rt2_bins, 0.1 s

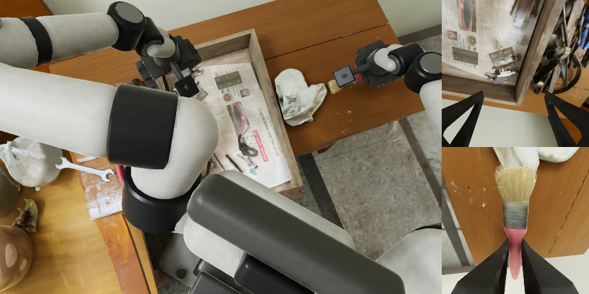R 522 -71 114, 15 7 -99, 62 77 15, 17. L 250 343 176, 1 1 -100, -87 49 0, 89. Camera -19 54 912, 22 13 -97, 49 -87 0

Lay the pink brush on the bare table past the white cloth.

0 141 120 114 133 128 109 255 128 128 128 128 128 128 2
